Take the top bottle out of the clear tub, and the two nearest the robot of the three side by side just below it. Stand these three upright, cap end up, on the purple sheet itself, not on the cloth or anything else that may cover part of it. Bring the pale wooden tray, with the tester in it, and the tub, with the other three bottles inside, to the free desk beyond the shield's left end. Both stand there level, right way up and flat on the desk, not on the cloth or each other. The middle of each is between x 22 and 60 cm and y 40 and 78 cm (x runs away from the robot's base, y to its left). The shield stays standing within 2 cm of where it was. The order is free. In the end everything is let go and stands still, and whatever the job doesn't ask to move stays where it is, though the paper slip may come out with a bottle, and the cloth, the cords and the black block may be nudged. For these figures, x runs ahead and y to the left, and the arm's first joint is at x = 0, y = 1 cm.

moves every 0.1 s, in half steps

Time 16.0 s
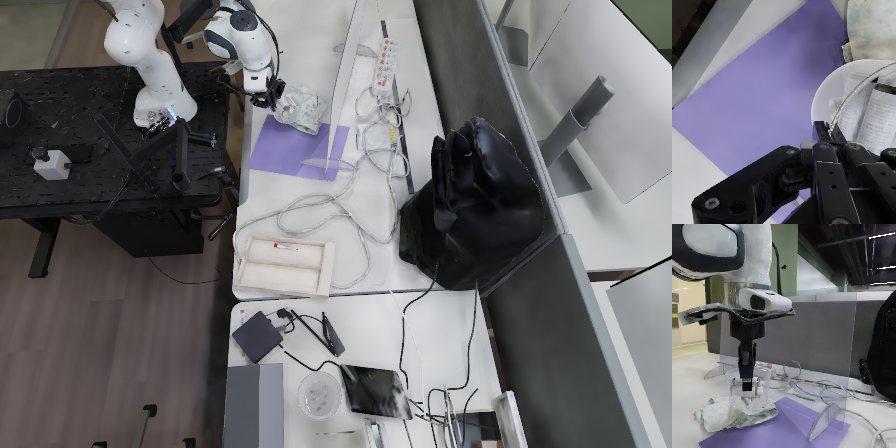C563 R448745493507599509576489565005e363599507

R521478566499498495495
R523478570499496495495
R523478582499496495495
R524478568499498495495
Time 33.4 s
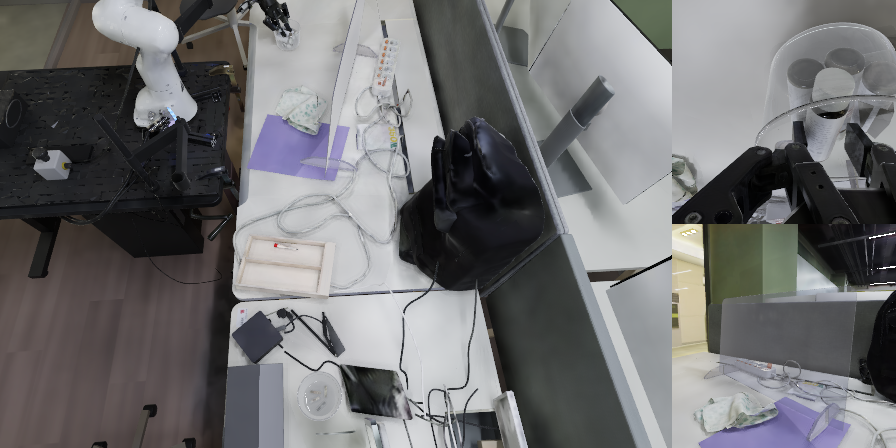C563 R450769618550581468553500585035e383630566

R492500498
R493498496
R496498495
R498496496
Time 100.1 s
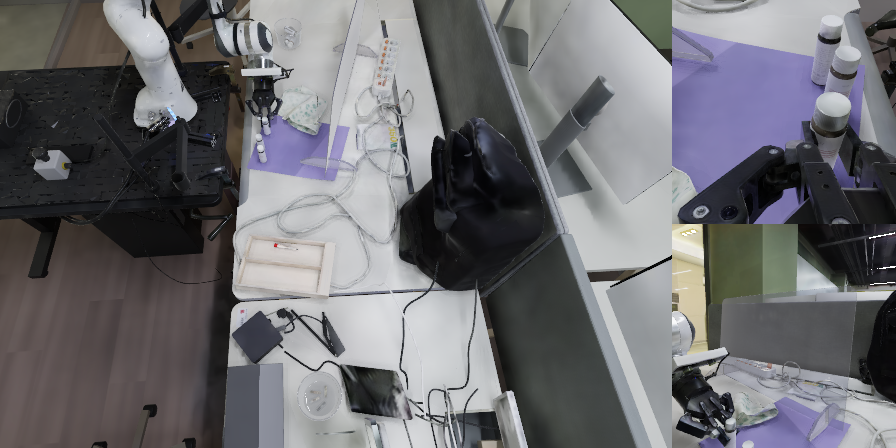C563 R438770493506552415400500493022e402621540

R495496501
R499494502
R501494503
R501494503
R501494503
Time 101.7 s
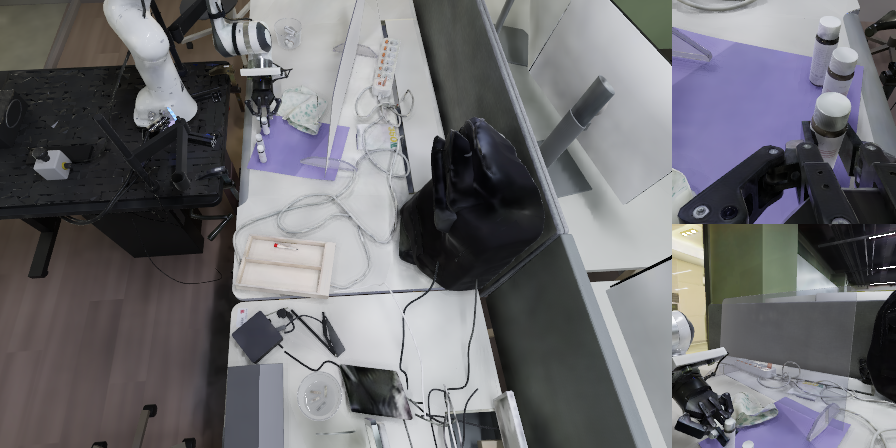C563 R437769492507552415400500492022e401620539

R504524498495500497490
R506528501495500497490
R510532503496500495490
R510530506
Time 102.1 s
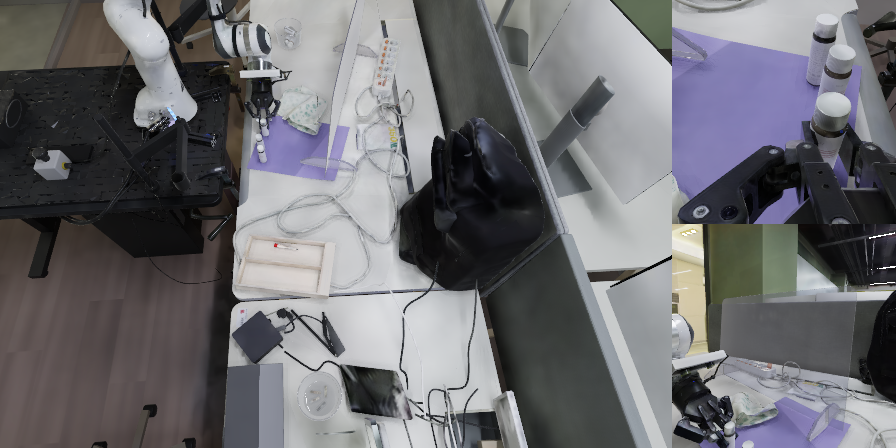C563 R437771492506551414400499492022e403622540

R510532506
R510534506
R511530505
R510532503
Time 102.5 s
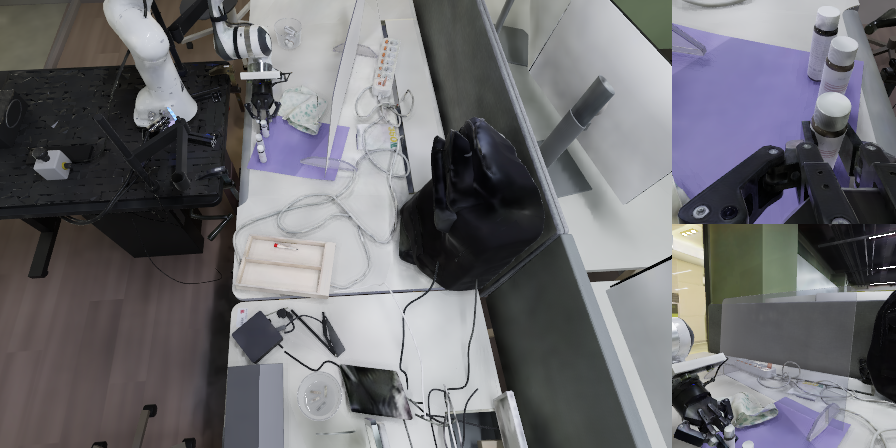C563 R437773492507551414400500492023e404623541

R510536503
R500500500500500500490
hold
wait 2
R500500500500500500524
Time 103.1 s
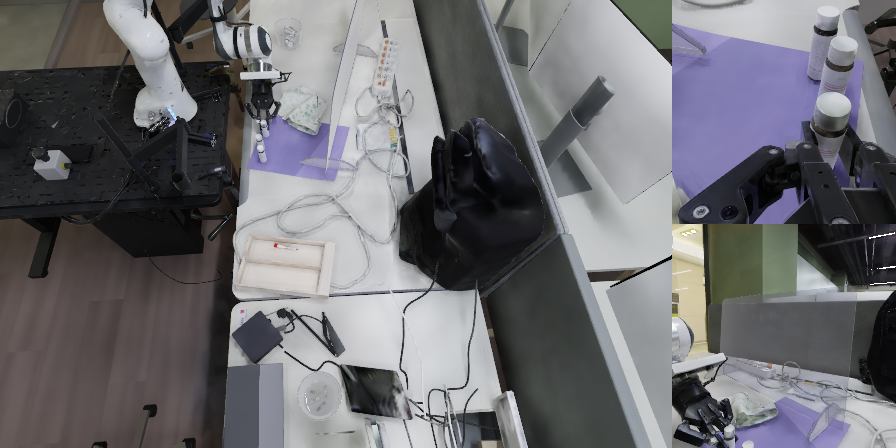C563 R437773492507551414400500492023e404623541

R500500500500500500524
R500500500500500500523
R500500500500500500515
R500500500500500500505
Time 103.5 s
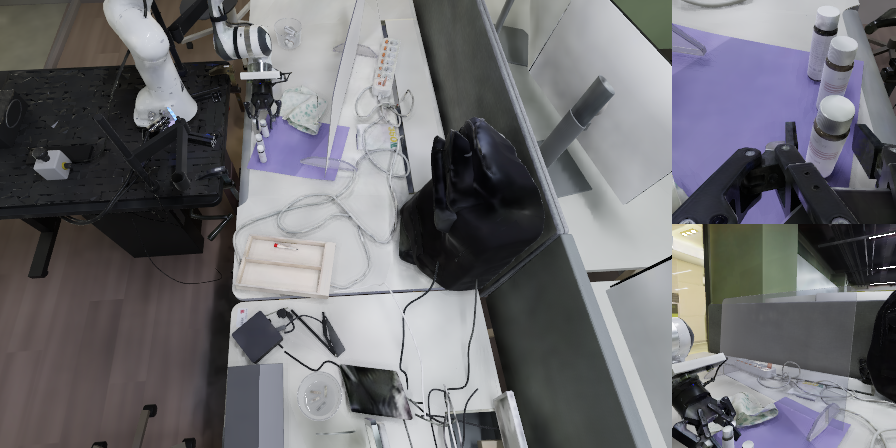C563 R437773492507551414400500492046e404623541

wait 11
R499482518
R497464536
R496430542504510493500
R491398539507522488500
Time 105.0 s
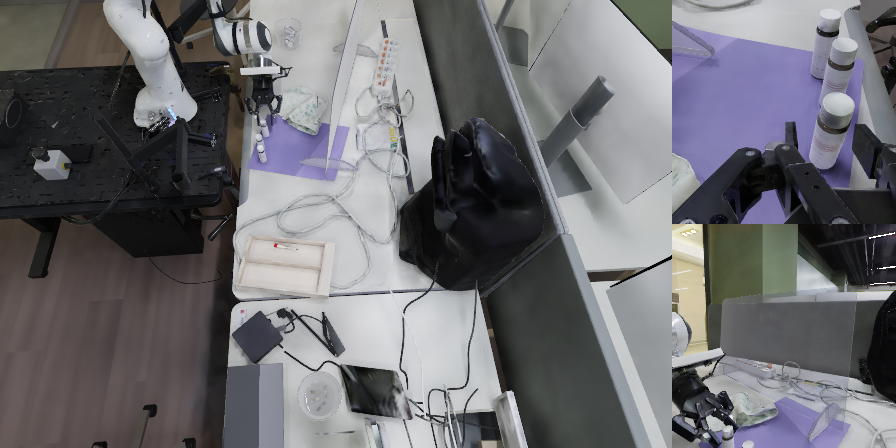C563 R438769495507552415400502493046e400620539

R489390498513534482500
R490396459517540480500
R489420426519540481500
R487444406519540484500
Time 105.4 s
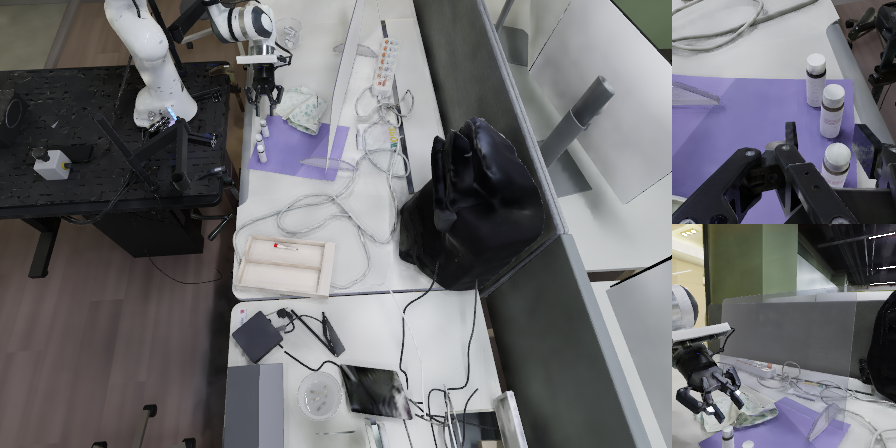C563 R439755490499557418401513510046e391609527

R490460405518536485500
R497474409519532484500
R502480412518530483500
R505482414518528483500
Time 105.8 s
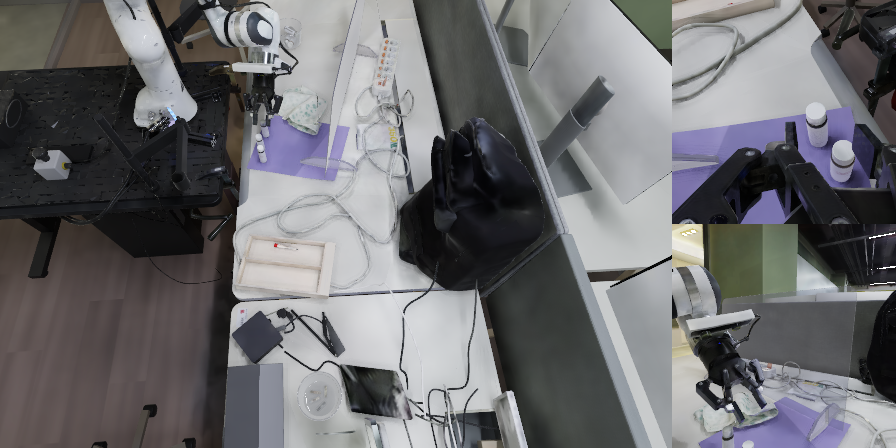C563 R438750475490563423406520529046e385605516

R508484414516528482500
R509486412516528482500
R511486413516528482500
R514488411516528482500
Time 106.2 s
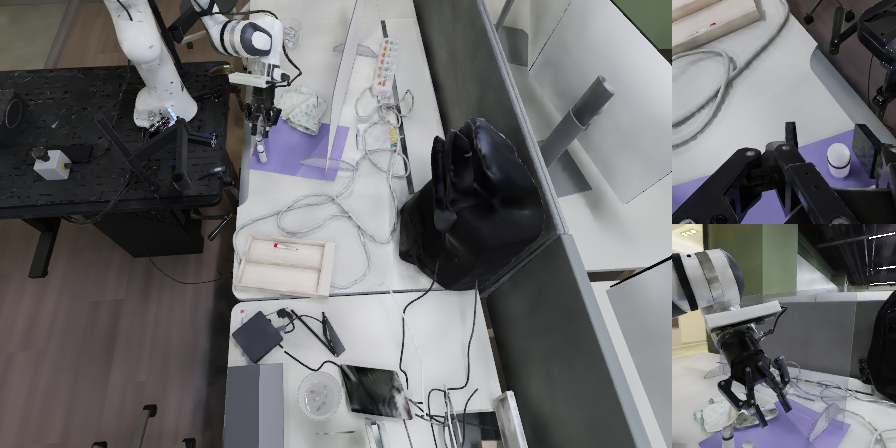C563 R438748462485570430414525544046e382603509

R519490406516528482500
R523490404514526481500
R525492401514528481500
R526494399514528481500
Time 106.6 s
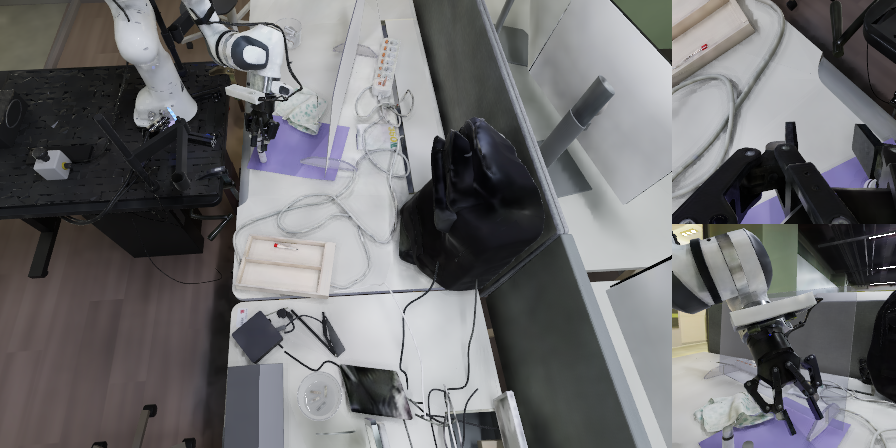C563 R439747448482577438424529558046e380603504

R526494399513528482500
R526498399513530482500
R529502398512530484500
R530504397512530484500
